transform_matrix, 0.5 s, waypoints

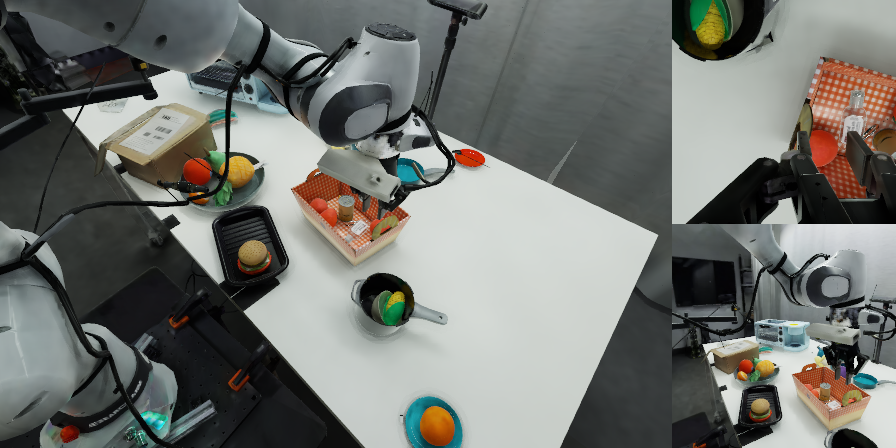R 524 -152 192, 3 0 -100, -4 100 0, 33. Camera 99 -391 698, 51 41 -75, 62 -78 0
matrix: -0.999 -0.039 0.033 0.524 -0.039 0.999 -0.001 -0.152 -0.033 -0.002 -0.999 0.192; gripper: 0.033

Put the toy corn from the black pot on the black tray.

matrix: -0.991 -0.086 0.099 0.443 -0.086 0.996 0.007 -0.284 -0.099 -0.002 -0.995 0.137; gripper: 0.032
